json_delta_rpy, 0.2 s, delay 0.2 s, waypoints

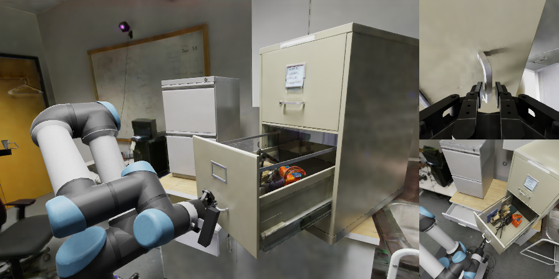R 304 -214 225, 93 8 -35, -36 18 -91, 19. Camera -202 -540 591, 82 52 -22, 52 -85 -5

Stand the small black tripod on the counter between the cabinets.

{"arm": {"position": {"x": -27.5, "y": 6.6, "z": 50.0}, "rotation": {"roll": 0.3, "pitch": 0.0, "yaw": 0.0}, "grip": 0.80}}
